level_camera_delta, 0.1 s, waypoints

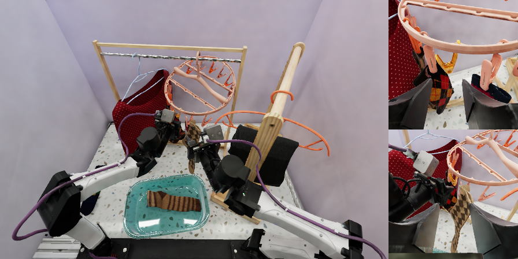R 1 432 384, -37 -19 91, 93 -2 38, 48. L -97 522 557, 31 -12 94, 95 10 -30, 49. Camera 851, -1 72 69, 100 1 0

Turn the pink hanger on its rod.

R501500500500500500501 L502496501502497497501
